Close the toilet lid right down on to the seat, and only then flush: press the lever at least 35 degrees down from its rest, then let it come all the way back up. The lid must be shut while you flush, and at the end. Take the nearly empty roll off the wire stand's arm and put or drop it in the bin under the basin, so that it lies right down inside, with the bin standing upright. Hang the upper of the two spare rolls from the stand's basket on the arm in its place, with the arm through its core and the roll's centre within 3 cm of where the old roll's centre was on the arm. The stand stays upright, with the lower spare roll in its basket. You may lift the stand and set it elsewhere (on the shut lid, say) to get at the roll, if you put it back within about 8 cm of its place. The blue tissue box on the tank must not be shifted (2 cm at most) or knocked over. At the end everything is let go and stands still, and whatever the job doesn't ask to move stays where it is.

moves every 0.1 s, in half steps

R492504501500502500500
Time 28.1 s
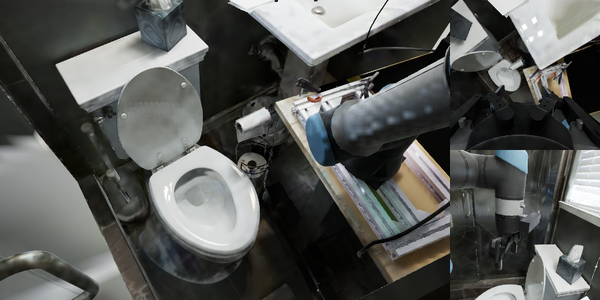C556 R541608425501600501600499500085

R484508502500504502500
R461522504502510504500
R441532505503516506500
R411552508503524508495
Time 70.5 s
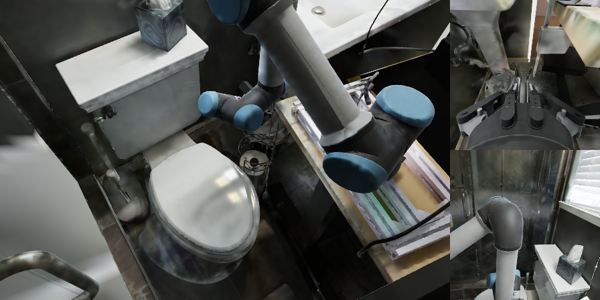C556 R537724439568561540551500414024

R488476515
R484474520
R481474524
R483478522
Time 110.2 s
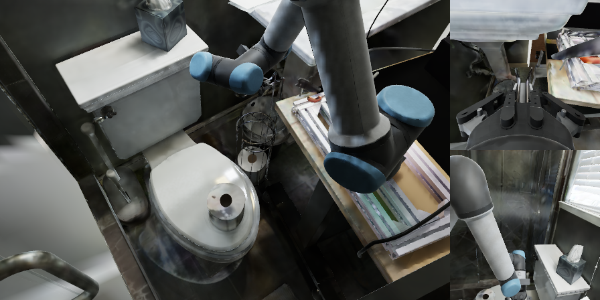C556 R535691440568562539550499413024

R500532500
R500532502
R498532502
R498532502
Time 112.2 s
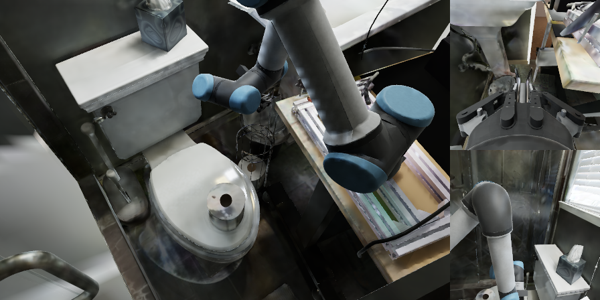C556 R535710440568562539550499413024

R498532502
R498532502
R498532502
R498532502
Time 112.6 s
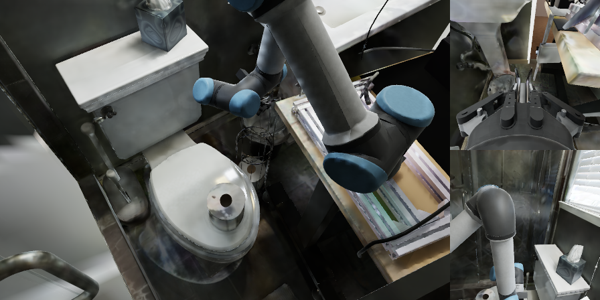C556 R535714440568562539550499413024

R498530502
R498530502
R498530502
R498532502
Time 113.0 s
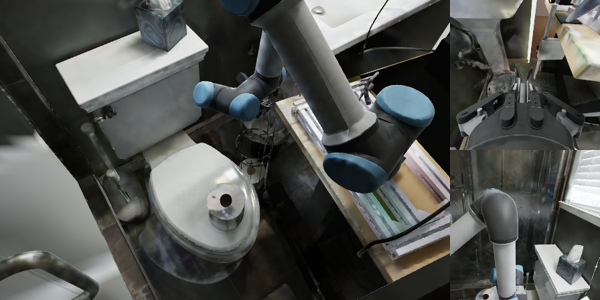C556 R535718440568562539550499413024

R498532502
R498532502
R498530502
R498528502
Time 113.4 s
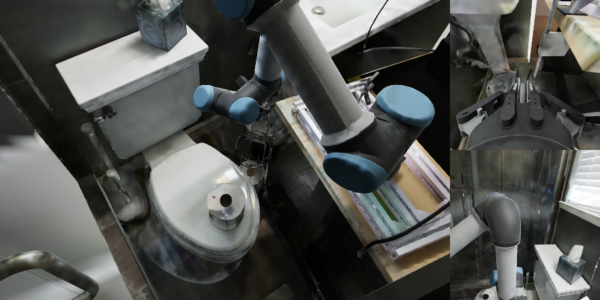C556 R535721440568562539550499413024

R498522502
R498514502
R498508502502500500538
R498504502502500500538
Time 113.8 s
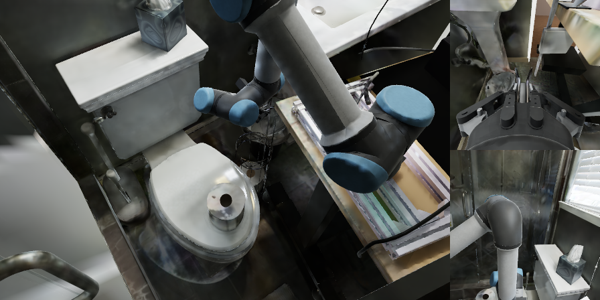C556 R535724440568562539550499413024

R498502502502500500538
R498502502500500500538
R500500502500500500531
R500502500500500500516
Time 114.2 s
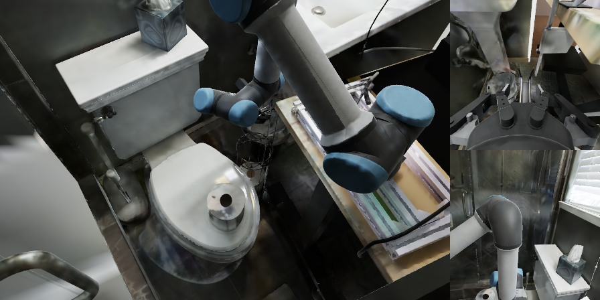C556 R534724440568562539550500413061

hold
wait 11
R494490495
R489482491
R470456477
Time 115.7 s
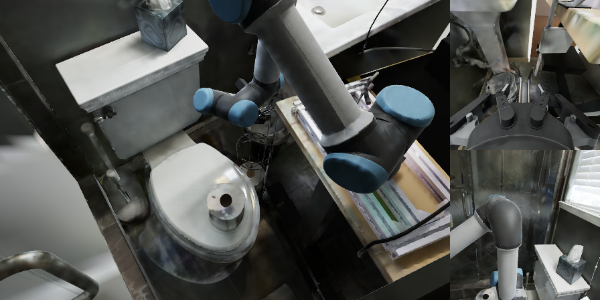C556 R534723440568561539550500413062

R455434467
R441428435501510510500
R430430408502518518500
R424446371503530530500
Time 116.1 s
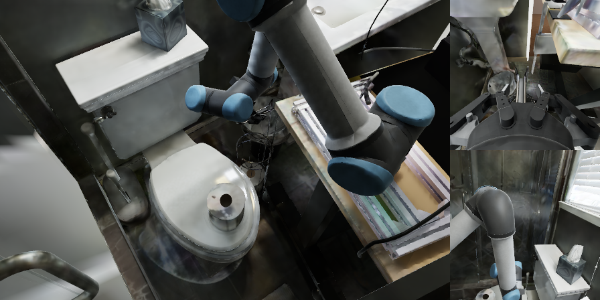C556 R528716433568564537547501412062

R419462342501540542500
R417480326503548549500
R418494316502554555500
R418510318502556557500
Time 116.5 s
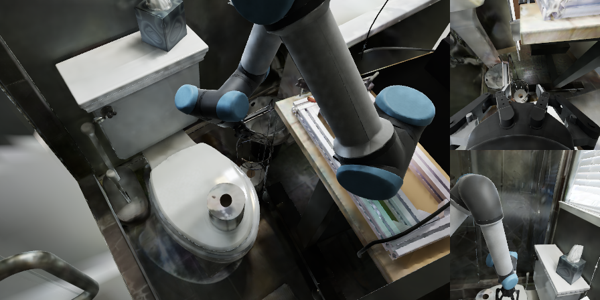C556 R518714413560576526529510405062

R418524322502558557500
R417540330502558557500
R418552338502558557500
R417560344502558557500
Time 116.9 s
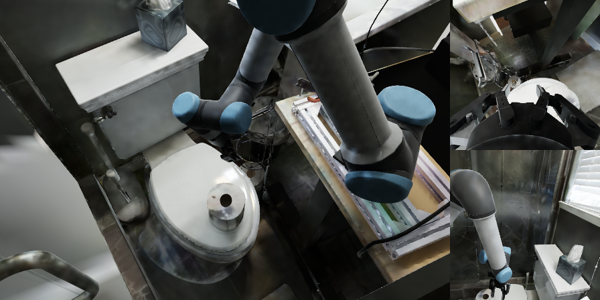C556 R508718392545588514502514401062

R419568346502556557500
R419572348502556557500
R421574348501556559500
R420576350502556557500
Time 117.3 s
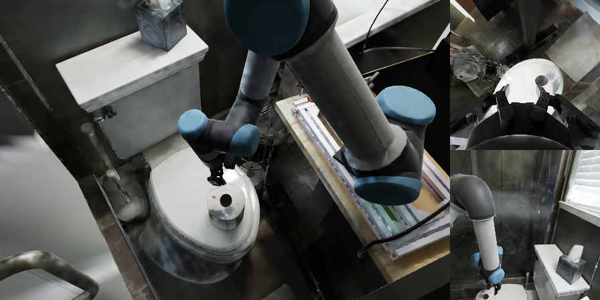C556 R498727374525597507475513404062

R422576352502556557500
R437578380501546546500
R452580406500536536500
R471570440499524524500
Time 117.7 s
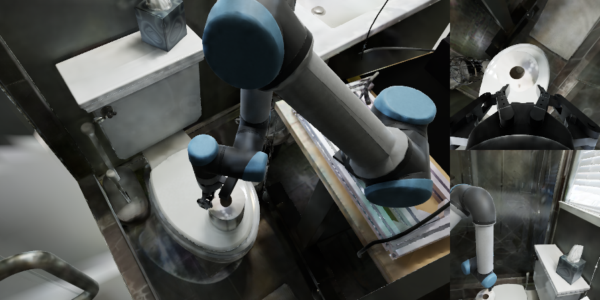C556 R490736359506600504455506411062

R484562464500514514500
R492542483499508508500
R495526491
R496514496
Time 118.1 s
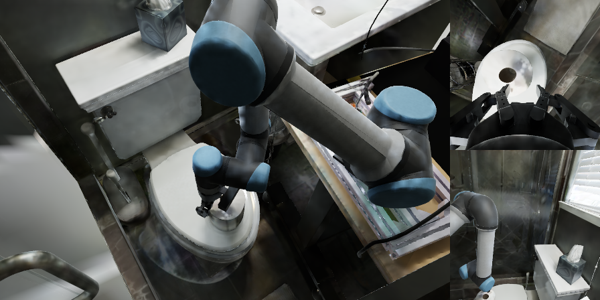C556 R489742356502600504450504413062

R498508498
R498504500
hold
hold
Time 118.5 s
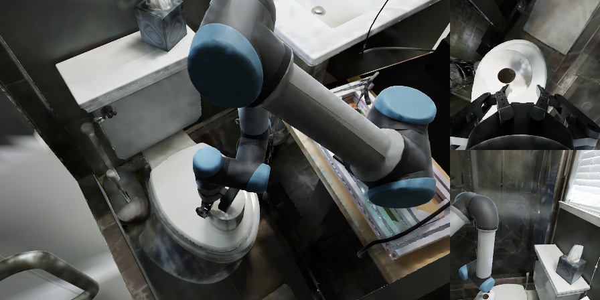C556 R489743355501600504450504414062

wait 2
R504502496
R513506493
R513506493
R519508490
R521510488
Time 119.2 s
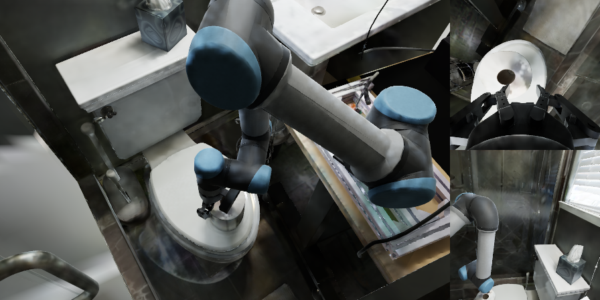C556 R490743355501600504450504414062

R526512485
R526512487
R526516487
R523518489
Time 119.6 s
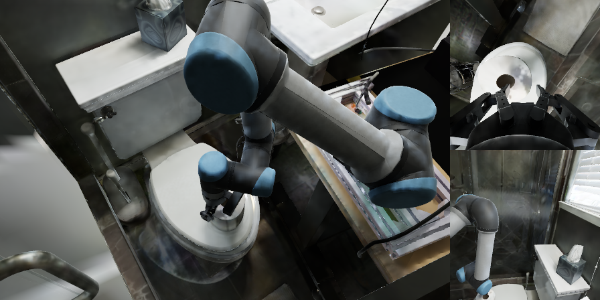C556 R492745353501600504450503414062

R519518490
R515522494
R511524495
R508522497
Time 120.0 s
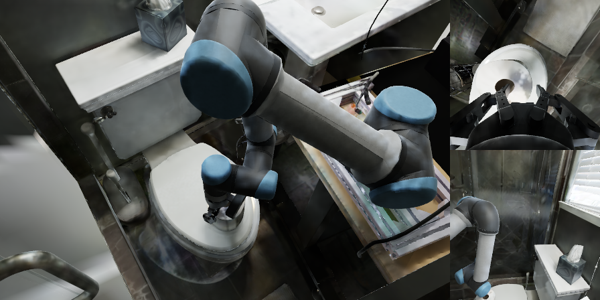C556 R494748353501600504450504414062

R504522498
R504522498
R502518500
R502512500
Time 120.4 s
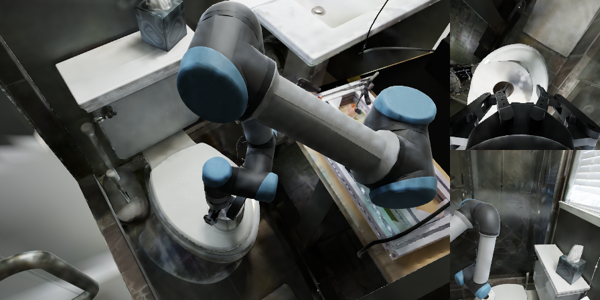C556 R494750352501600504450504414062

R502506500
hold
R500502500500498500460
R500500500500498500460
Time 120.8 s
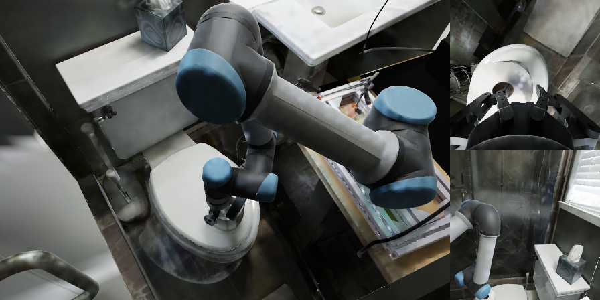C556 R494751352501600504450504413062

R500500500500498500460
hold
R500500500500500500460
R502494498500500498461
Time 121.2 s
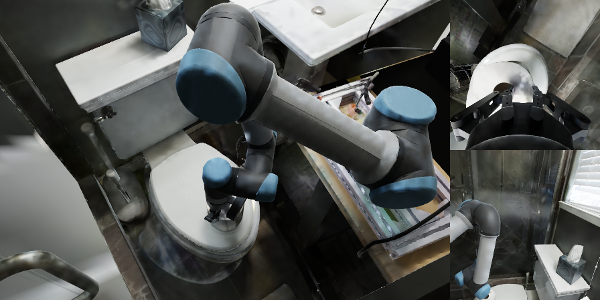C556 R494751352501600503451504413038

R502488498502500498463
R502490498502500500463
R500490498502500500463
R500492500
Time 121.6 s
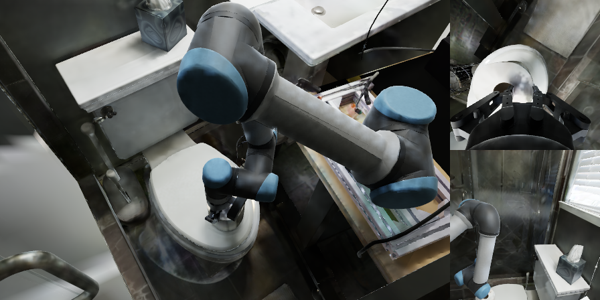C556 R495750352501600504451504413037

R498494500
R498494500
R498494500
R498494500
R500496500
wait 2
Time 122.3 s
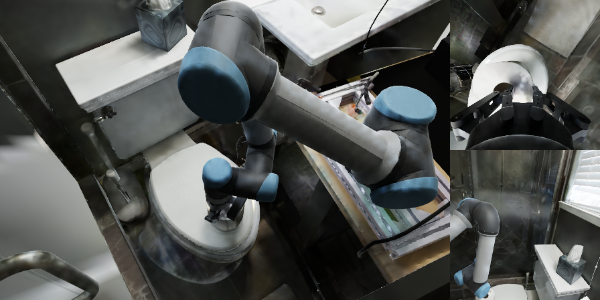C556 R495749352501600504451504413037

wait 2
R500492500
R500482500
R500460502
R498440504500502498490
R492432517509504491490
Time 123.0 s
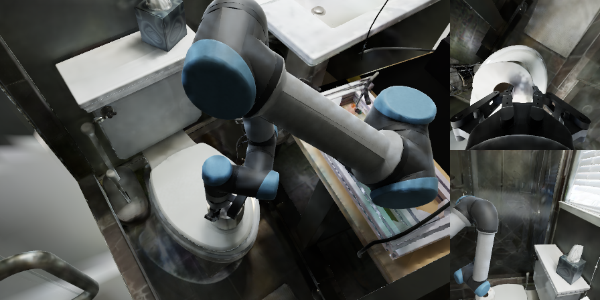C556 R495745352502600504451505413037

R484430530516508484490
R474440553530512469490
R464450570541516458490
R454458587552520450490
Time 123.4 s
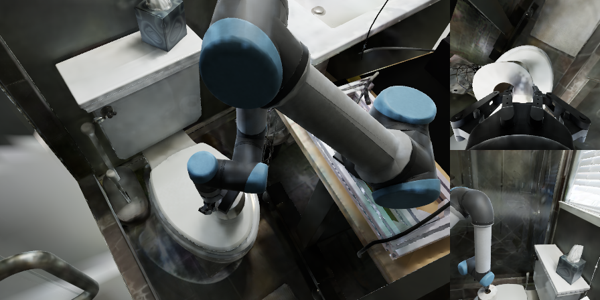C556 R492738358513598514448519417037

R447462597559522444490
R442464600561522441490
R440464602563522439490
R440466602563522439490
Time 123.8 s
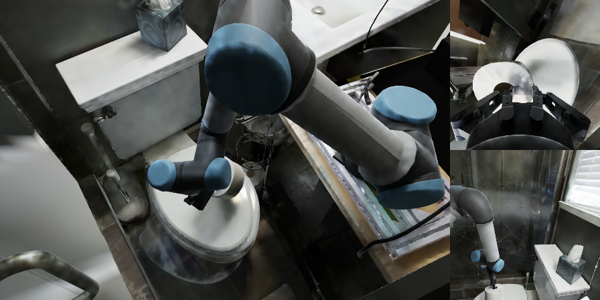C556 R486734370539585535449551431037

R442468602563522439490
R448472605563522439490
R454474605564522437490
R467484611562522437490
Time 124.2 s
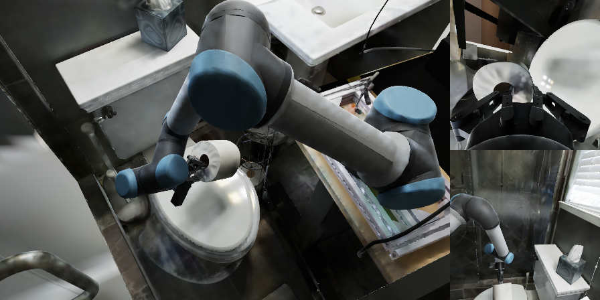C556 R480730382562561550461579453037

R481492615562522437490
R501504619561522439490
R514514622559522438490
R523518613554520446490
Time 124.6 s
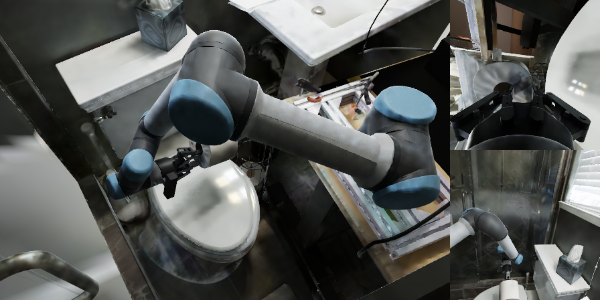C556 R479730396579528554480596479037

R528522604548516451490
R525518581537512462490
R521516561527510471490
R516514540518506480490
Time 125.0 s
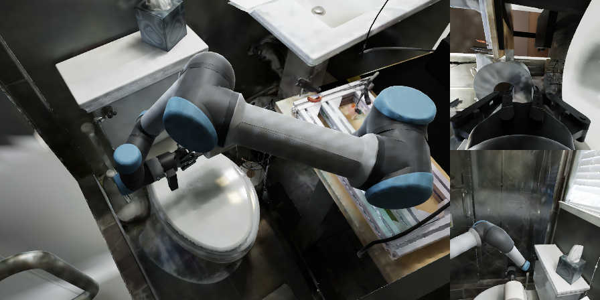C556 R481731406585505552496600496037

R509510523509504489490
R507508513505502493490
R505508507
R504508502
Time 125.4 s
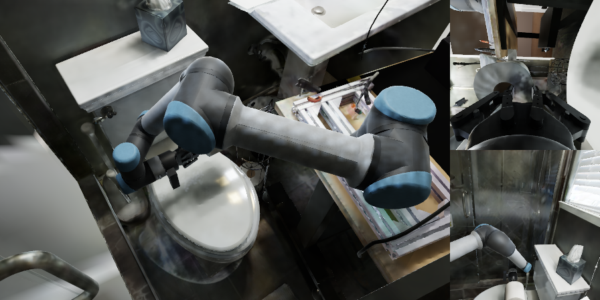C556 R482732408586500551500600500037

R504506502
R504506500
R502504500
hold
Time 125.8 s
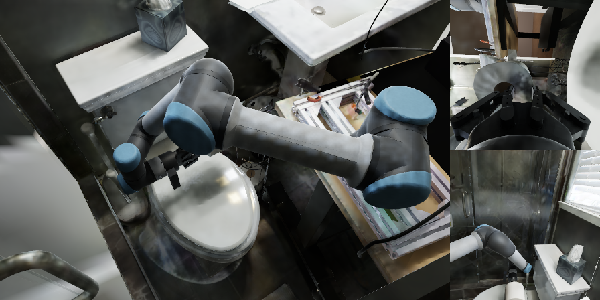C556 R482733409586500551501600500037

hold
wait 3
R507500505
R515500510
R534500520
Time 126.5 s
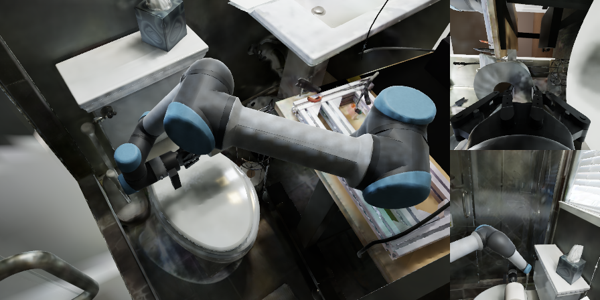C556 R483733409586499551501600500037

R549498530
R560496539
R569494544
R573494547
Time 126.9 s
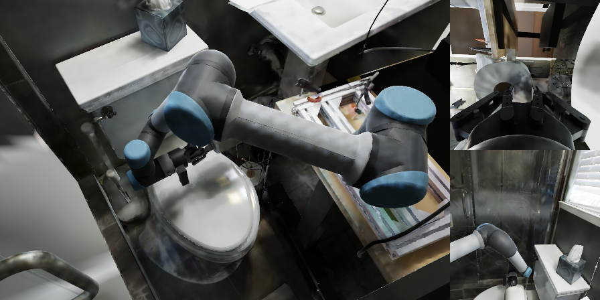C556 R489734412586499551501600500037

R575494549
R577494549
R577494549
R577496547
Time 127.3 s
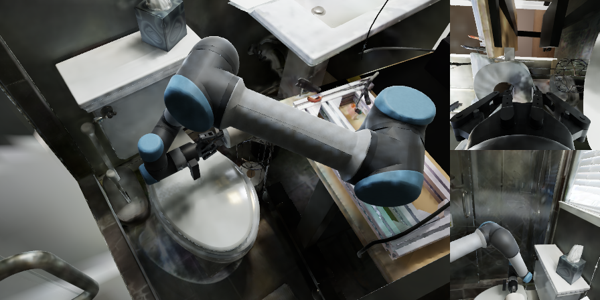C556 R500734419586499551501600499037

R575496547
R568498542
R560500539
R550500534
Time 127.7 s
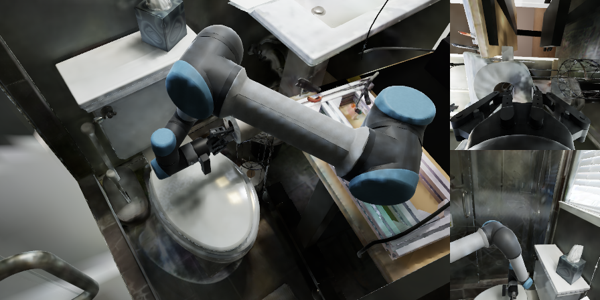C556 R509734424586499551501600499037

R545502529
R537502526
R532502522
R522500517
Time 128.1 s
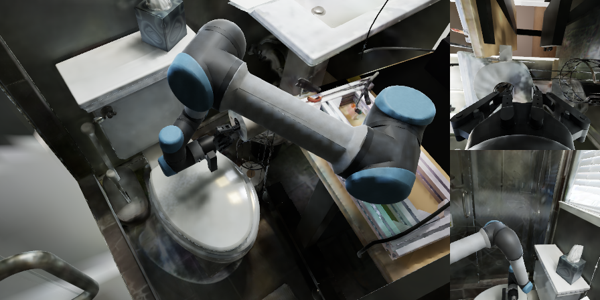C556 R514735427586499551501600499037

R513498512
R505496507
R502496504
R500496504
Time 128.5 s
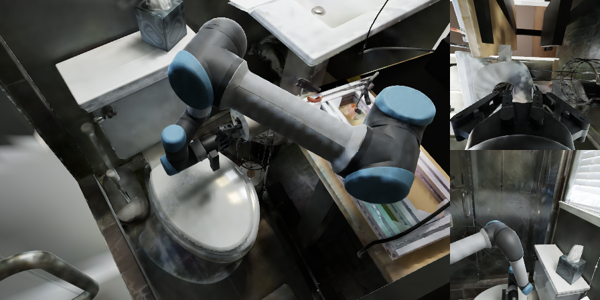C556 R515735427586499551501600499037

R498496502
R498496502
R498496502
hold
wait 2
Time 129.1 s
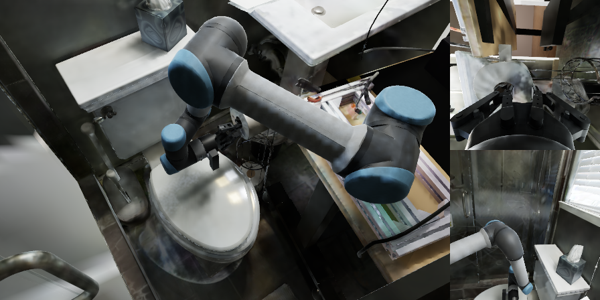C556 R515734428586500551500600500037

hold
hold
R500502500500500500514
R500504500
R498506498500500500509
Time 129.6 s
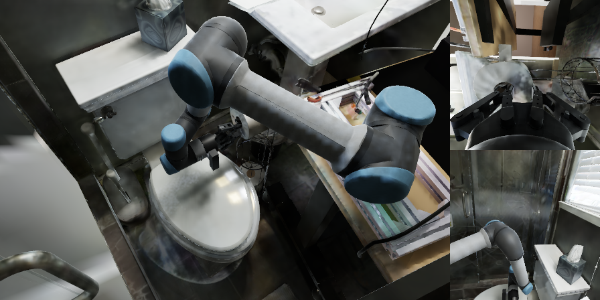C556 R515734428586500551500600500038

R496508496500500500509
R489510491500500500512
R481510486
R470510479500500500507
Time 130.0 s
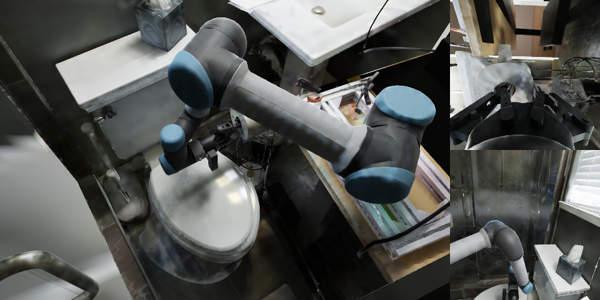C556 R513735427586500551500600500048

R463510474500500500508
R450508466500500500511
R438506459500500500510
R423502449500500500516
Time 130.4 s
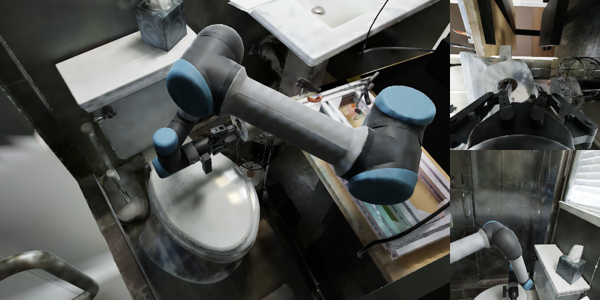C556 R507735424586500551500600500057

R410500441500500500516
R405496437500500500518
R403496435500500498517
R418496444500500498512
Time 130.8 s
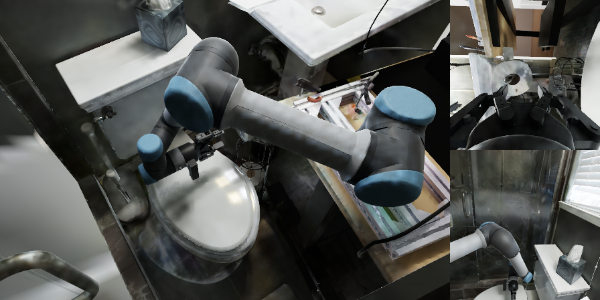C556 R496735417586500551499600500073

R435498454500500498510
R457500469
R476502479
R489504487
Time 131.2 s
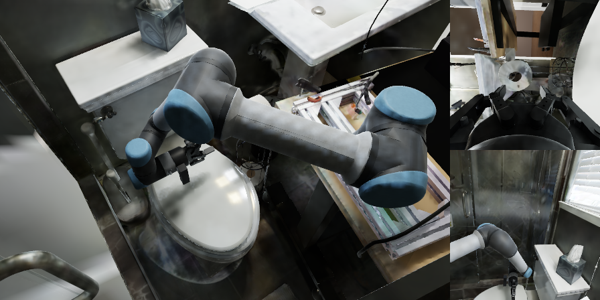C556 R490734413586500551500600500080

R497504492
R501504494
R500504496
R502504496
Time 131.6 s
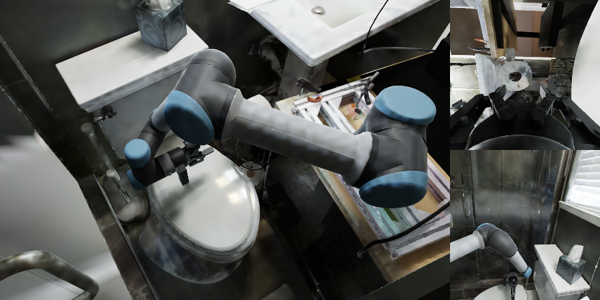C556 R489734413586500551500600500080

R502504498
hold
hold
hold
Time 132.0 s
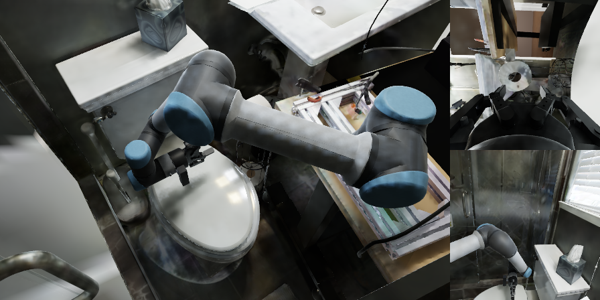C556 R489734413586500551500600500080

hold
hold
hold
hold
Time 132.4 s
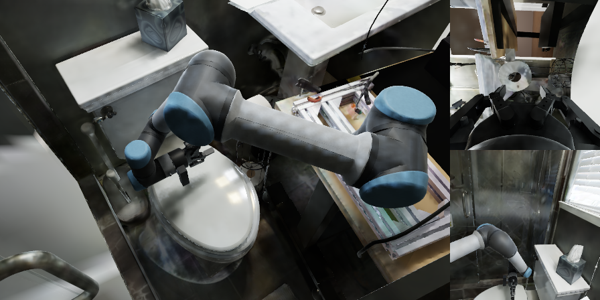C556 R489734413586500551500600500080

hold
hold
hold
hold
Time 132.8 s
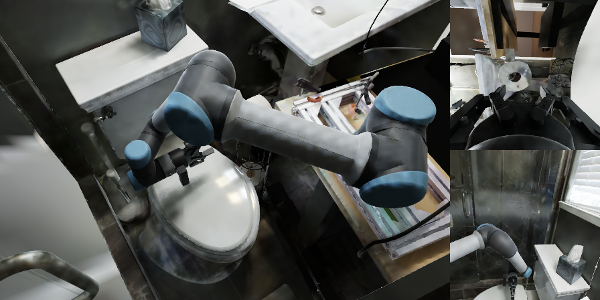C556 R489734413586500551500600500080

hold
hold
hold
hold
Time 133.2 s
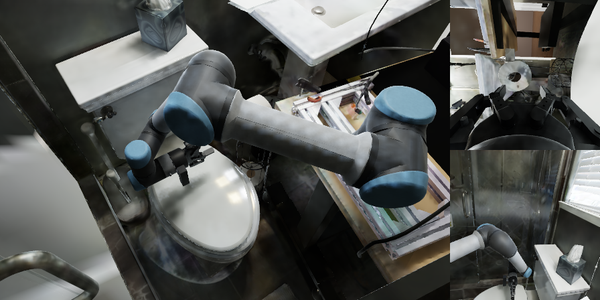C556 R489735413586500551500600500080

done
